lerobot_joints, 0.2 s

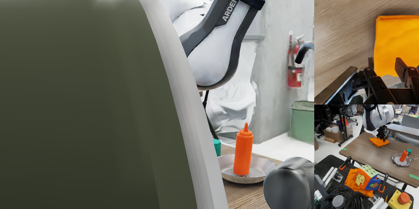R joints -6 43 10 -105 -56 159 78, 690 50 69, 33 -17 -93, 45 89 0, 39. Camera -3 577 370, 75 -63 -23, -64 -77 0
{"j1.pos": -5.8, "j2.pos": 43.0, "j3.pos": 9.7, "j4.pos": -105.3, "j5.pos": -55.6, "j6.pos": 159.2, "j7.pos": 78.0, "grip.pos": 44}

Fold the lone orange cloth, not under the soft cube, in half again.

{"j1.pos": -5.8, "j2.pos": 43.4, "j3.pos": 9.7, "j4.pos": -104.9, "j5.pos": -55.7, "j6.pos": 159.2, "j7.pos": 77.8, "grip.pos": 45}
